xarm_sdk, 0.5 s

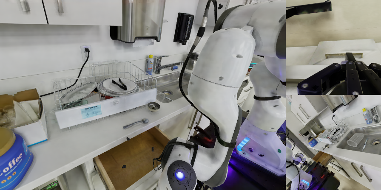R 107 438 14, 16 -16 -97, 16 98 -14, 0. Camera -31 704 675, 66 -55 -50, -61 -79 7
arm.set_servo_cartesian([106.8, 438.4, 14.3, -171.9, 10.7, 172.5])
arm.set_gripper_position(0)

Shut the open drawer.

arm.set_servo_cartesian([120.4, 438.0, 14.2, -171.9, 10.6, 172.5])
arm.set_gripper_position(1)
